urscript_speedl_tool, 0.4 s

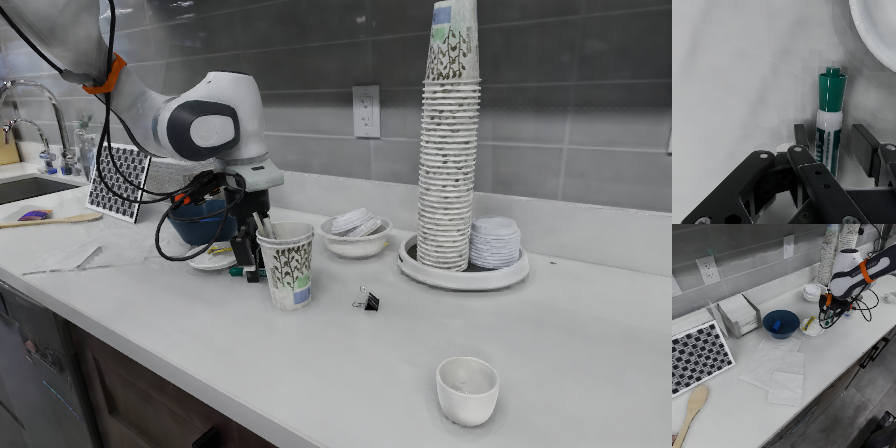R -164 337 731, 0 100 0, 14 0 99, 38. Camera 349, -2 33 94, 100 5 0

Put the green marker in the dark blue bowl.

speedl(in_tool([0.002, 0.000, 0.000, 0.00, 0.00, 0.00]), a=5)
rq_move(145)
